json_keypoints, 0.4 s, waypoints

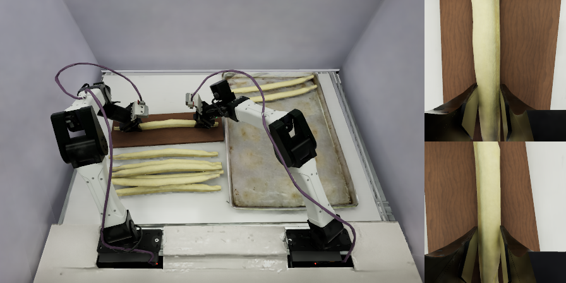R 450 102 41, 10 82 -56, 99 -3 13, 27. L 437 327 38, 17 -67 -72, -99 -11 -12, 27. Camera -109 45 859, 50 -1 -87, -1 -100 1
{"right": {"points": [438.2, 3.0, 108.2, 426.8, 102.8, 38.4, 473.8, 101.2, 44.4]}, "left": {"points": [417.0, 407.5, 125.3, 413.7, 324.5, 35.5, 460.3, 329.8, 41.4]}}

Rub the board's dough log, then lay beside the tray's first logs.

{"right": {"points": [373.7, 4.1, 118.6, 361.5, 100.8, 46.8, 393.5, 99.6, 46.9]}, "left": {"points": [351.0, 407.0, 131.7, 344.6, 323.5, 44.2, 376.6, 327.3, 44.1]}}
